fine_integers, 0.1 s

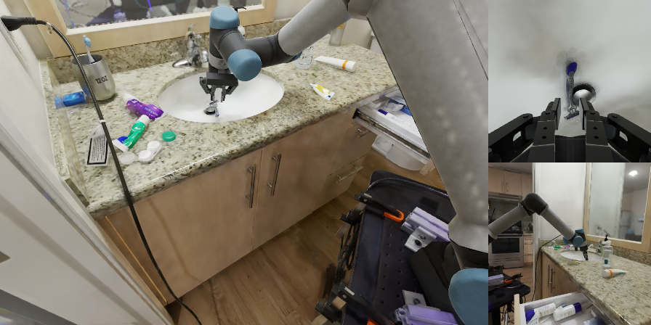R 647 500 -69, 28 12 -95, -13 99 9, 24. Camera -130 425 377, 70 -3 -71, -1 -100 3
64730,49987,-6882,-1676,28388,1569,2368

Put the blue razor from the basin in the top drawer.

65665,50679,-11597,-1387,28409,1024,2370
